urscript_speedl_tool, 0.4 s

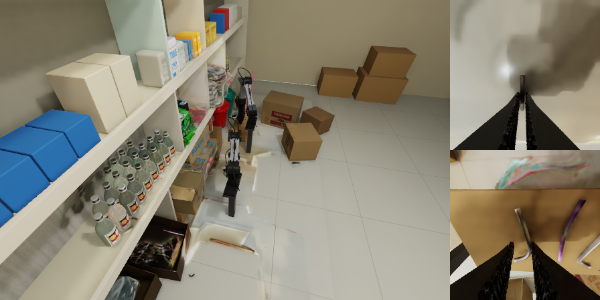R 165 1210 1913, 1 100 -5, 28 5 96, 30. L 75 1352 1279, 0 100 -2, 24 2 97, 11. Camera 1370, 0 64 77, 100 0 0

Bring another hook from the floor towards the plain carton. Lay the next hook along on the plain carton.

speedl(in_tool([-0.001, 0.002, 0.000, -0.01, 0.01, 0.01]), a=5) # right
rq_move(255) # right
speedl(in_tool([0.000, 0.001, -0.001, -0.01, 0.00, 0.00]), a=5) # left
rq_move(255) # left
